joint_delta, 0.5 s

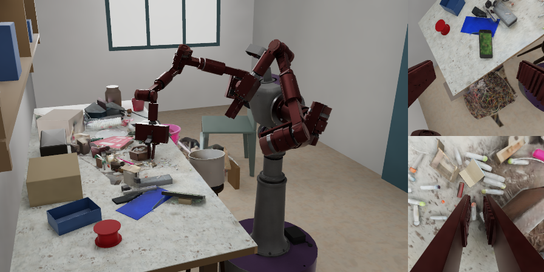R joints 27 85 -25 -61 116 66 -3, 595 -99 30, 13 16 -98, 79 -61 1, 13. L joints -33 51 -46 -115 -98 127 -37, 380 376 359, 56 -2 -83, -52 -78 -34, 92. Camera 962 1676 790, -32 -88 -34, -94 34 0

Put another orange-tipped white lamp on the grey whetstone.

R491503498503498493500499 L500498499503502501505500
